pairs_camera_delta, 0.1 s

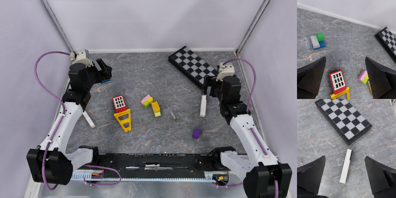R 313 -71 874, 0 -60 80, 100 -2 -2, 84. L -225 -139 863, 13 -68 73, 93 -17 -32, 84. Camera 953, -3 -49 -87

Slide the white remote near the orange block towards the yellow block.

R: position x=+0 y=+1 z=+5 rotation rx=-3.5 ry=+0.1 rz=+1.1 | L: position x=-6 y=+9 z=+3 rotation rx=-3.1 ry=-0.6 rz=-1.1
